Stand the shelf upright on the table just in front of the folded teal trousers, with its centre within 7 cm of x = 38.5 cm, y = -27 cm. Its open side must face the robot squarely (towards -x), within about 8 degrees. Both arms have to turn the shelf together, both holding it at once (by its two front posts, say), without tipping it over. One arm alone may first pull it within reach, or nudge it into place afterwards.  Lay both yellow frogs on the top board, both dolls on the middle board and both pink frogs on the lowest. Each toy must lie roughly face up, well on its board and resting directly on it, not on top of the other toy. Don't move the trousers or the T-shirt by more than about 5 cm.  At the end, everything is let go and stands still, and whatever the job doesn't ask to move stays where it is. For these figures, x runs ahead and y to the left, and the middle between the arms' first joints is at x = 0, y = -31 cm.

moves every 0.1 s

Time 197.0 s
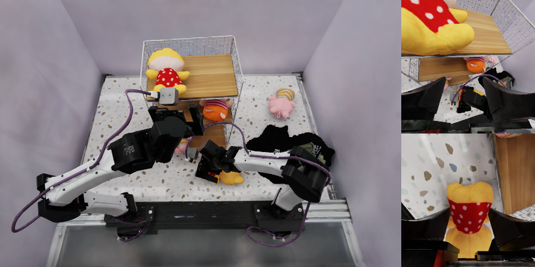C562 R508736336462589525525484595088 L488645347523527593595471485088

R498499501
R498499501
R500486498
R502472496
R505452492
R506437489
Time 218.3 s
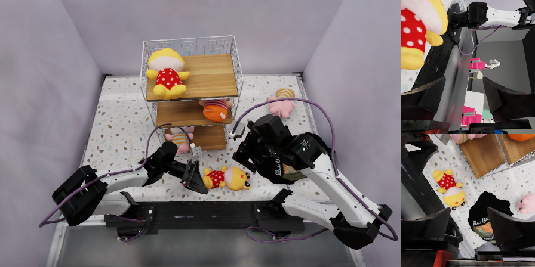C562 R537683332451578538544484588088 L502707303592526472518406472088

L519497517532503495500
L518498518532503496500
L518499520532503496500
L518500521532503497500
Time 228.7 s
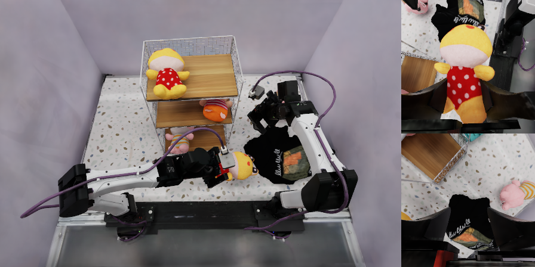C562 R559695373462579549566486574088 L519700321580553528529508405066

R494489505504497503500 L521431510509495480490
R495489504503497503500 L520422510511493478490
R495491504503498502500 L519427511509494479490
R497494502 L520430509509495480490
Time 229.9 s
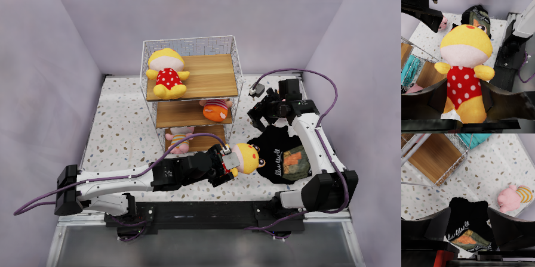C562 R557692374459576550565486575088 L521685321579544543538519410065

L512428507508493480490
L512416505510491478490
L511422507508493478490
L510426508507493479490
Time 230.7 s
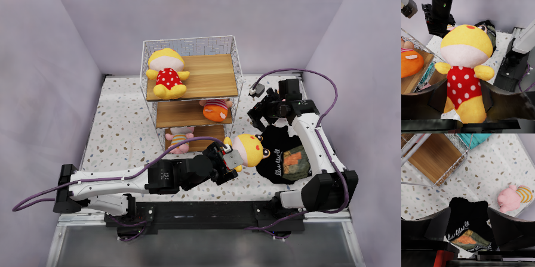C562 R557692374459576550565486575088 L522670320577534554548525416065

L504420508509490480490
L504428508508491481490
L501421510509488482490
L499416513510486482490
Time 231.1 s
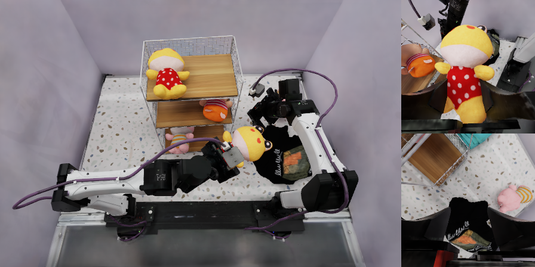C562 R557692374459576550565486575088 L521660321574527561555527421065

L499427513508488484490
L496426513508486484490
L496437511507488485490
L494431514508486485490
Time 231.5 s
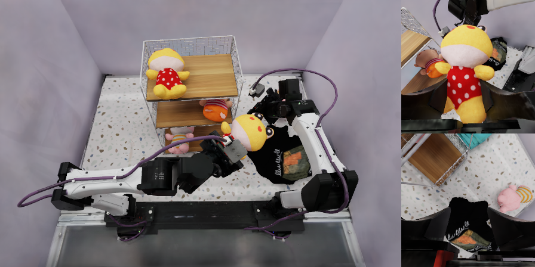C562 R557692374459576550565486575088 L520649323569521570563530429065

L490426518508483485490
L486421521508481485490
L482420524508478485490
L477426526508477486490
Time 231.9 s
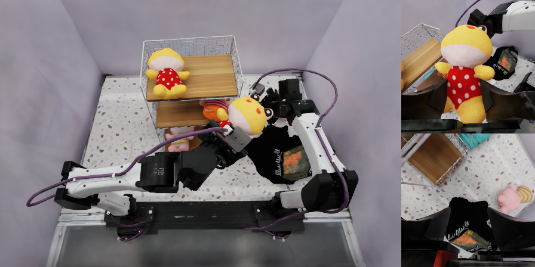C562 R557692374459576550565486575088 L518637327559515579573532439065

L478436525506479487490
L474441528506477488490
L471443533505475488490
L473449531504478488490
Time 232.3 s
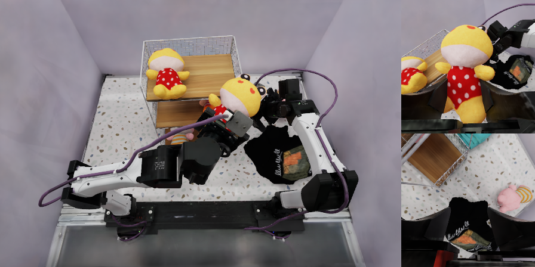C562 R557692374459576550565485574088 L514625333542509590584534457065

L469452535504476488490
L467456537503476489490
L470459534503478489490
L475468539502481489490
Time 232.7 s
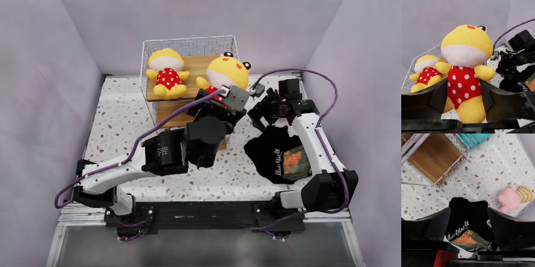C562 R557692374459576550565485574088 L508618343523506597591533476065

L479479542500485490490
L482484547499486490490
L487483535499491488490
L495488532498496488490
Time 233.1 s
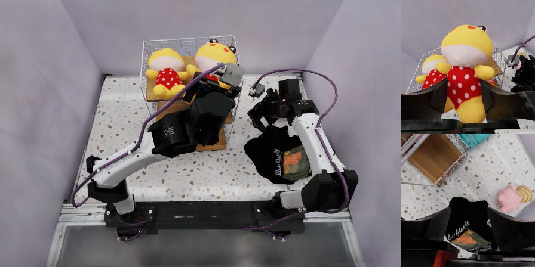C562 R557692374459576550565486574088 L503619356509509599593535489065

L500491531498499488490
L502491534498500487490
L501491532499500488490
L502491526499501488490
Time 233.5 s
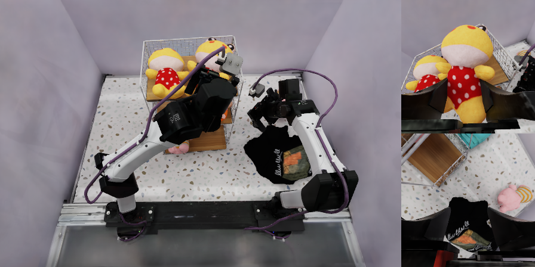C562 R557692374459576550565486574088 L503624365507516599593536488065

L503487519501501487490
L502483517502501486490
L500481515503500486490
L500481512504500486490
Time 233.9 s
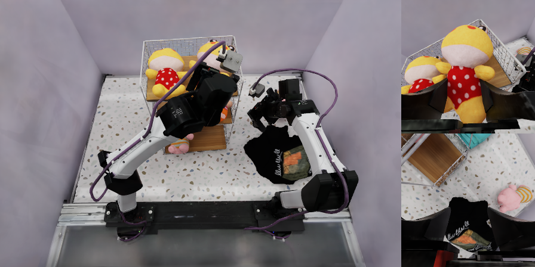C562 R557692374459576550565485574088 L504627369508520598592535485064

L500483509505499486490
L501485507505499487490
L500486506505499487490
L500489506505500488490
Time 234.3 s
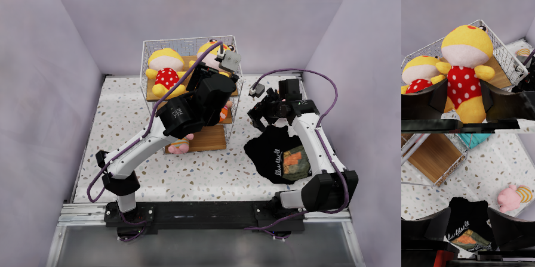C562 R557692374459576550565485574088 L503628369508519598593534486064

L500490506504500489490
L501490506504500490490
L502490507503499492490
L502490507503499492490
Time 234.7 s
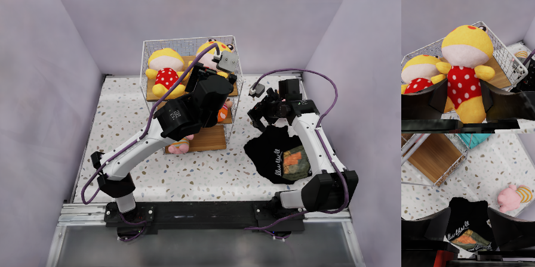C562 R557692374459576550565485574088 L503628369509517598594531486064

L502490507502499493490
L502490507502499493490
L502490507502499493490
L502491506502500493490
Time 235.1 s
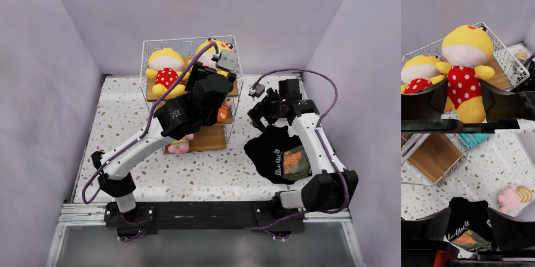C562 R557692374459576550565485574088 L503627370508517598595529487064

L503491504502500494490
L502491501502501495490
L502492499502501497490
L500492499502500497490
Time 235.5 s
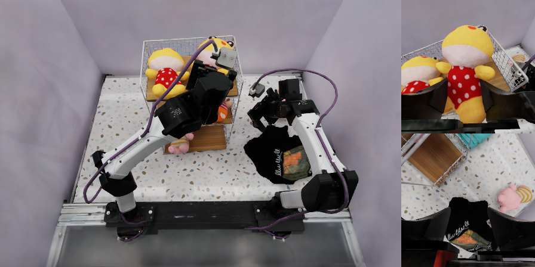C562 R557692374459576550565485574088 L504627371509516598596526487064

L499493499
L498494498
L498495498
L498496498
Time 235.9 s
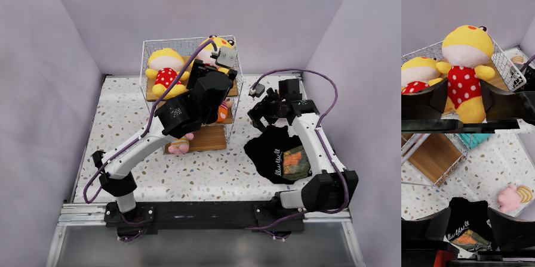C562 R557692374459576550565485574088 L504626371509515598596525487064

L497496499
L496497499
L496497499
L496497499
L496497499
L497497499
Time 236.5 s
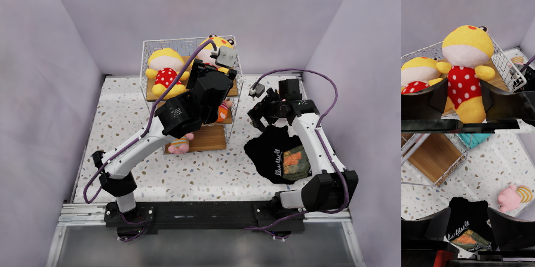C562 R557692374459576550565485574088 L504626371509515599596525488064

L497498499
L498498499
L498498499
L498498499
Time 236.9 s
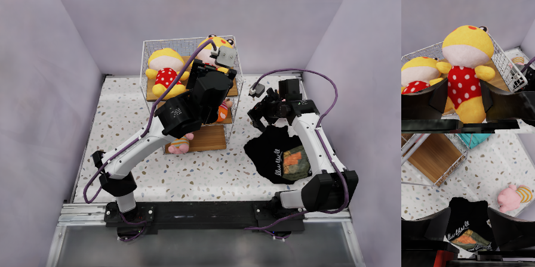C562 R557692374459576550565485574088 L504626371508515599596525488064

L499498499500501500526
L498498499500501500526
L499498499500501500524
hold
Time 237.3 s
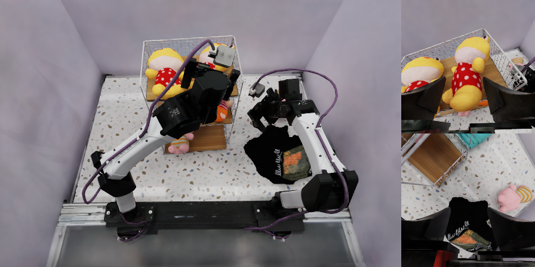C562 R557692374459576550565485574088 L503625371508514599596524488088

L501502501
L502503501
L503503501
L505491495502501501500
L507479490505502501500
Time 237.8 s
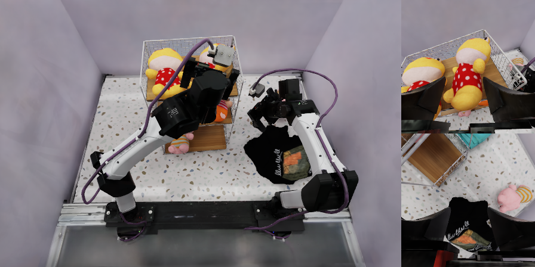C562 R557692374459576550565485574088 L502623371509513599597523488088

L510462482509503500500
L515454477511503501500
L515470484508501502500
L513490494504499504500
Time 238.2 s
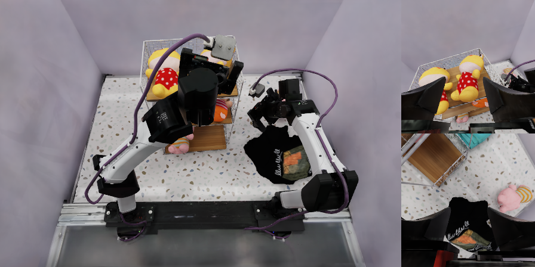C562 R557692374459576550565485574088 L504607364514501599597519487088

L510510502500498507500
L510515503498498507500
L511514503498499506500
L511513503498499505500
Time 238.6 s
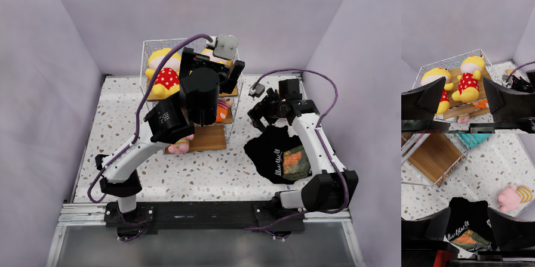C562 R557692374459576550565485574088 L504606364512500599597521488088

L509513502498500505500
L506510500499500504500
L501504498
L500502498
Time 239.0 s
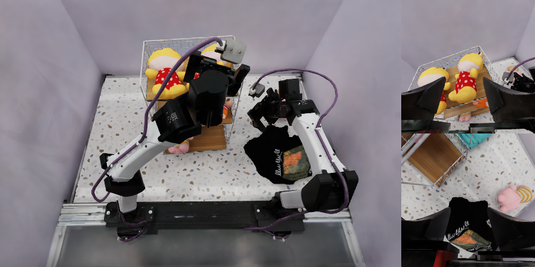C562 R557692374459576550565485574088 L507610365511502599596525488088

L498499499
L496495499
L495494499
L496494499
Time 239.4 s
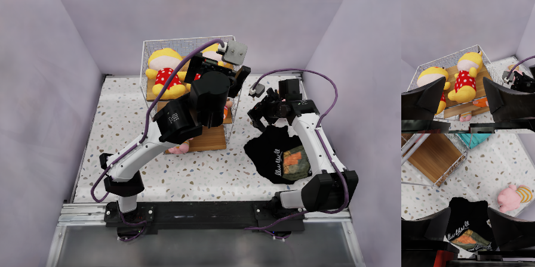C562 R557692374459576550565485574088 L507611365512503599596527488088

L497495499
L499498500
hold
L502502501
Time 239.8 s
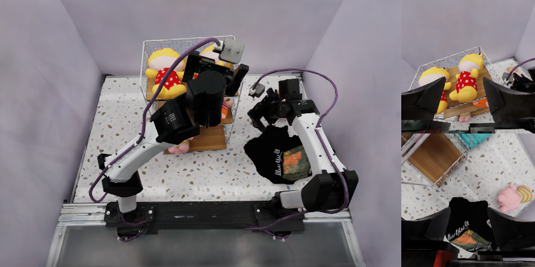C562 R557692374459576550565485574088 L506609364511502599596525488088

L501502501
L501502500
L501502500
L501502501
L501502500
L501502500
L501502500
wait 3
R508502510498505502500
R516503520496511504500
R524505531494516506500
R528505539493520507500
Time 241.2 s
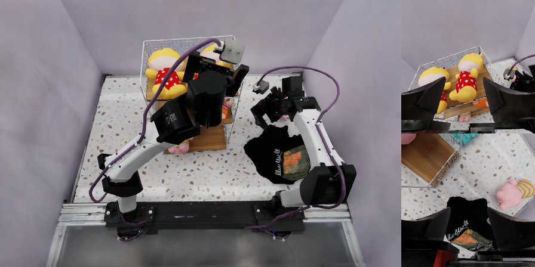C562 R563694379463578550572490568088 L506610364511502599596525488088

R522501533495517507500
R521500533495517507500
R523501534495518507500
R522501532495516506500
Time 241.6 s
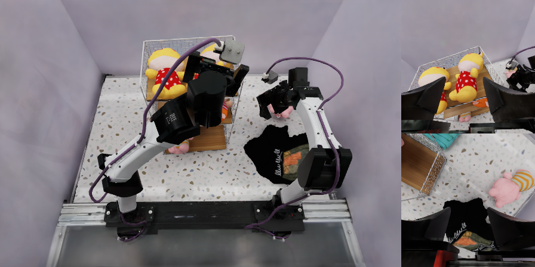C562 R570696388467579552583498556088 L506610364511502599596525489088

R524507532493517506500
R525509532492518506500
R523506529493517505500
R525509530493518505500
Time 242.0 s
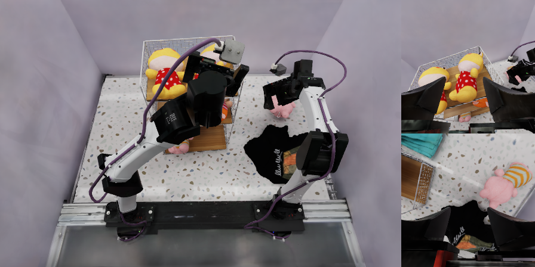C562 R576698397471581551590505544088 L506610364511502599596525489088

R526512530491519505500
R523509527492517505500
R526513529492519505500
R526516527491521506500
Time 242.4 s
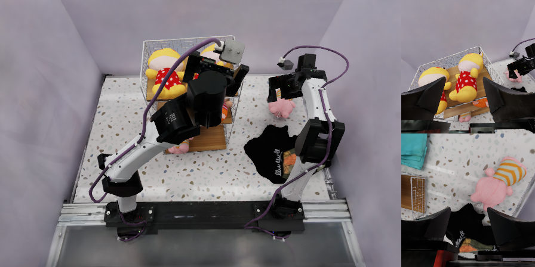C562 R584702406476584549596512526088 L506610364511502599596525489088

R522511523493518505500
R525514525493520505500
R527516524492522506500
R523511521494518505500
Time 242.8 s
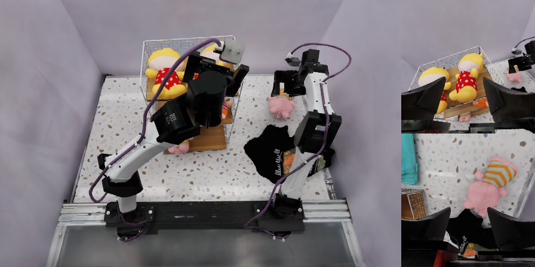C562 R591706415481585549598517508088 L506610364511502599596525489088

R526516521493520506500
R528518518492522507500
R522513516495518505500
R524517514495520506500
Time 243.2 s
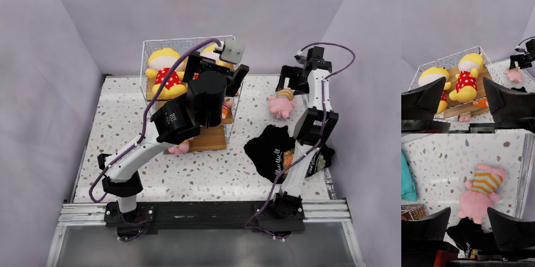C562 R598710422485587548597522490088 L506610364511502599596525489088

R523517509495520506500
R523513514497519505500
R521517513498516505500
R516518510498513504500
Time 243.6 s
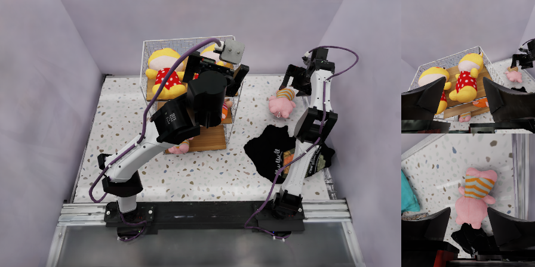C562 R604714425488587548593527475088 L506610364511502599596525489088

R511518507498511504500
R509514509500509502500
R509511511501508501500
R510511512501507501500
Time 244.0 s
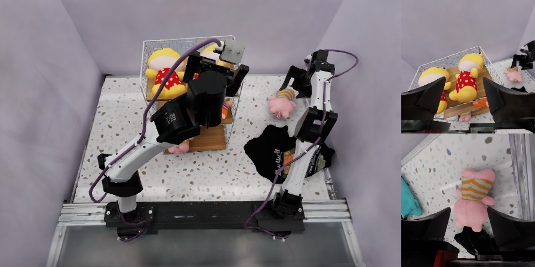C562 R605717426488587547590529468088 L506610364511502599596525488088

R511514511501507501500
R511514510501507501500
R511512509501506501500
R509510508501505500500
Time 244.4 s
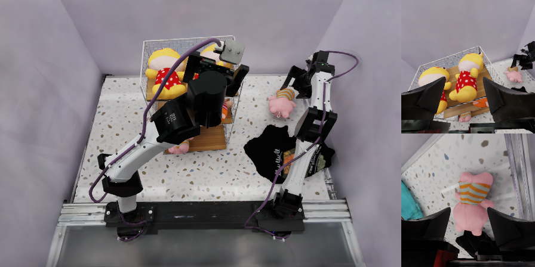C562 R607719427489587548589530465088 L506610364511502599596525488088

R507510506500504500500
R506509506
R505507506
R505506506
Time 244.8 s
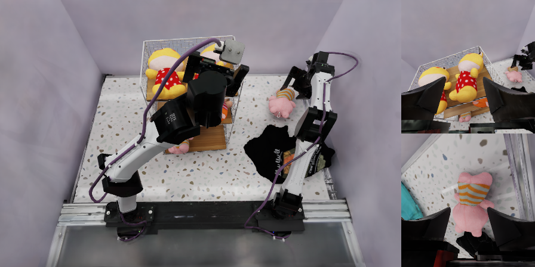C562 R607720427489587548588531463088 L506610364511502599596525488088

R505506506
R505505505
R504502504
R503498503
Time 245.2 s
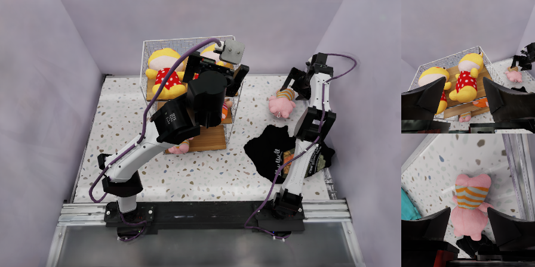C562 R608723428490588547587530462088 L506610364511502599596525488088

R502495502
R501496501
R500497500
hold
R499498499
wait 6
R499509502501501503500
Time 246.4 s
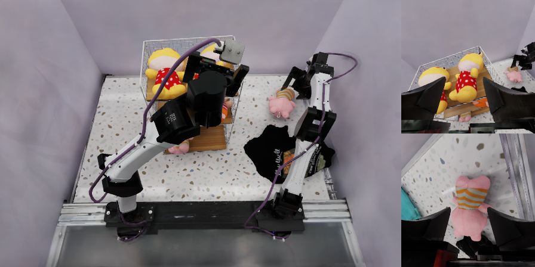C562 R608722429491587549587530462088 L506610364511502599596525488088

R499519505502503506500
R497528508502503506500
R495526509502503505500
R493519513504501503500
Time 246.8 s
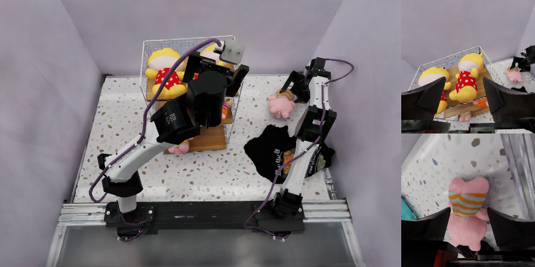C562 R609729430491587548585532458088 L506610364511502599596525488088

R491517512503500502500
R491519509502500503500
R490520507
R488522505499499503500
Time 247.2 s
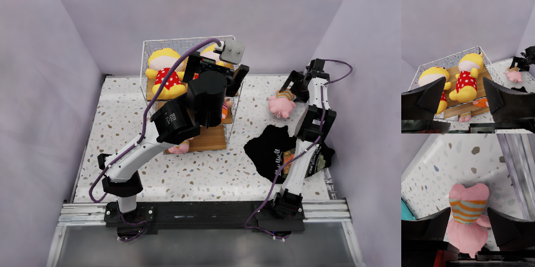C562 R610731433492585552584534458088 L506610364511502599596525488088

R488521504499498503500
R487524503498498503500
R486527502497498503500
R486528500496498503500
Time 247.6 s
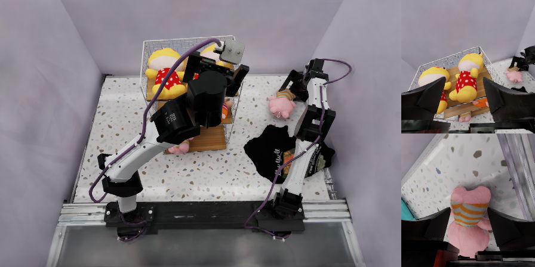C562 R609732434492584553584534459088 L506610364511502599596525488088

R487527499496498503500
R488525499496498503500
R489523498497498503460
R490521498497498503460
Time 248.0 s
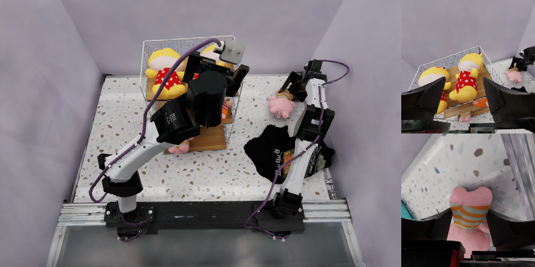C562 R609733434492584553584534459069 L506610364511502599596525488088

R489520498497498503460
R490519497496498503460
R490519497496498503460
R490518497496499503460
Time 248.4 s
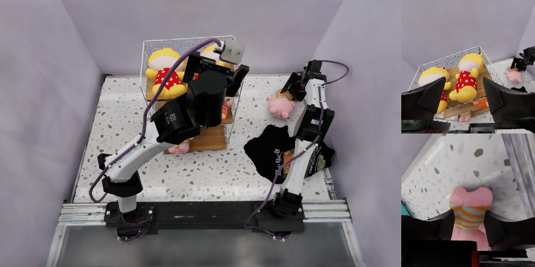C562 R609734435492584553584534459061 L506610364511502599596525488088

R490517497497499502490
R491516497497499502490
R492515496496499502490
R492515495496499501490
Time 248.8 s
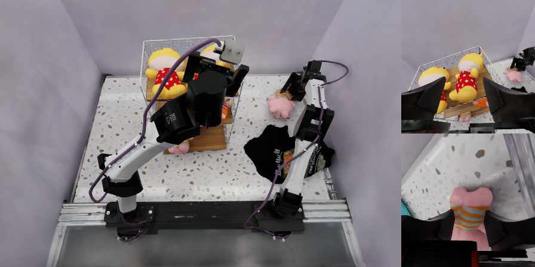C562 R608734435491583554584536459061 L506610364511502599596525488088

R492515494495499501490
R493515494495499501490
R493515494495499501490
R493515494495499502490
R495502491495499502490
R496489489495499501490
R498471482494499501490
R500453475493500501490
R497440463490501500490
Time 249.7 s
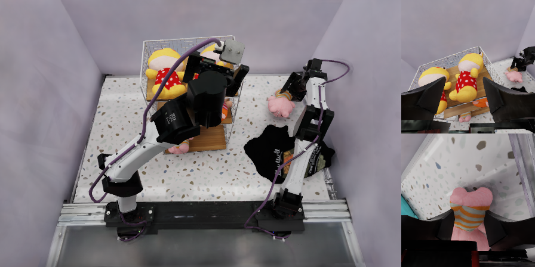C562 R606730432489586549584535458061 L506610364511502599596525488088

R495430454490502498490
R497442460492502498490
R488436455492501495490
R479429453494500493490
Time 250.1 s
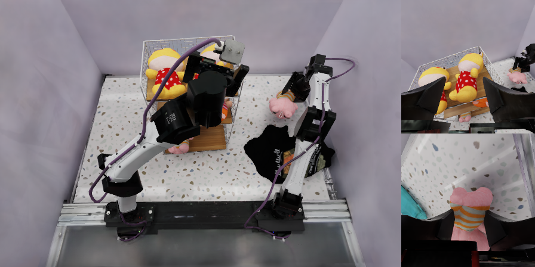C562 R604722422488592538583530453061 L506610364511502599596525488088

R482438462496500493490
R474437458496498493490
R472440456497497492490
R472449451495497492490
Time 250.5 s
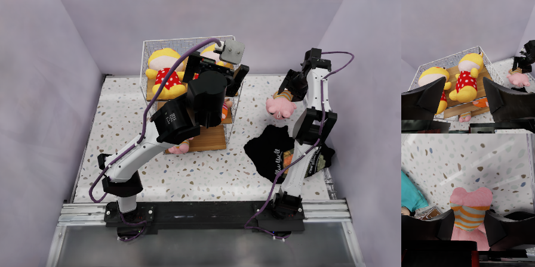C562 R595711414490594534586525456061 L506610364511502599596525488088

R471449452496497492490
R474449458499496492490
R486459467500498493490
R488463466500498494490
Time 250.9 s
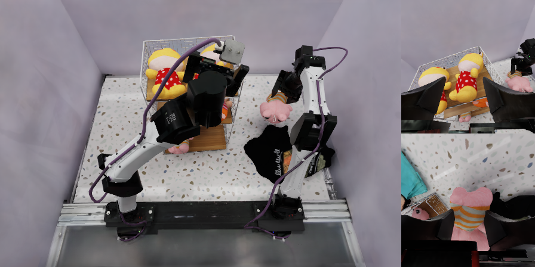C562 R583701402492595529590519462061 L506610364511502599596525488088

R487465464500498493490
R482464459500496493490
R485464466501497494490
R485462465503496494490
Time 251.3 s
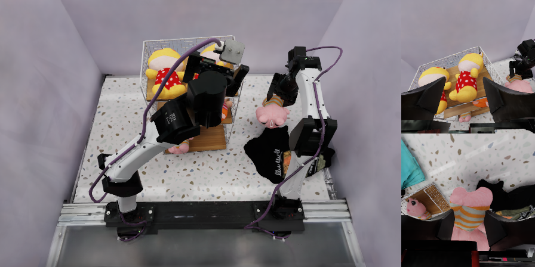C562 R576696394493596526593516467061 L506610364511502599596525488088

R486464463503496493490
R484466457502495493490
R487468464502496494490
R488468464503495494490
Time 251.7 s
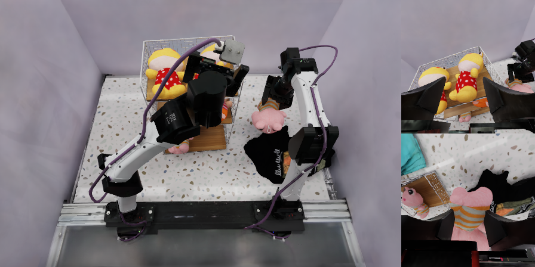C562 R570691387494596526595514474061 L506610364511502599596525488088

R490471461503495494490
R486473455503493493490
R490474461503494494490
R491473461505493494490
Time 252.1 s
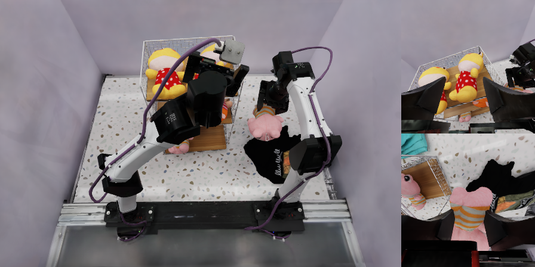C562 R563687377494596526598511482061 L506610364511502599596525488088

R493475460505492494490
R490478454504491493490
R493479463505492495490
R495479462506491495490
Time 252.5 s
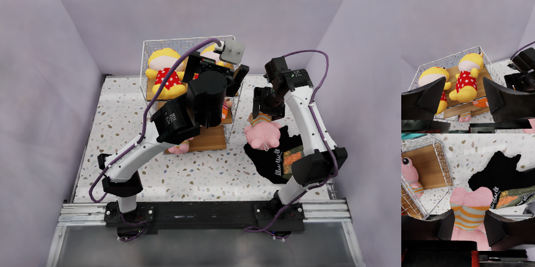C562 R556683366492595529599510493061 L506610364511502599596525488088

R497482459506490495490
R494484454506487494490
R496484463506489495490
R498485463507488496490
